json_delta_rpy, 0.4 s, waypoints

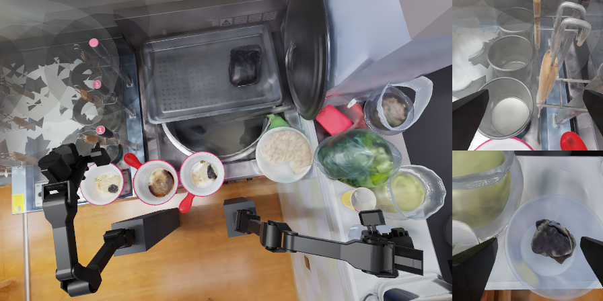R -87 -659 318, 0 -60 -80, -100 -1 1, 77. L 354 259 281, 77 3 -64, 3 -100 0, 85. Camera 128 -202 1146, 16 -3 -99, -16 -99 0

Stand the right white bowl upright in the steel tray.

{"right": {"position": {"x": 64.9, "y": 40.2, "z": 69.9}, "rotation": {"roll": -10.4, "pitch": 1.3, "yaw": -2.0}, "grip": 0.90}, "left": {"position": {"x": 0.0, "y": 0.2, "z": -0.2}, "rotation": {"roll": 0.1, "pitch": 0.0, "yaw": 0.0}}}
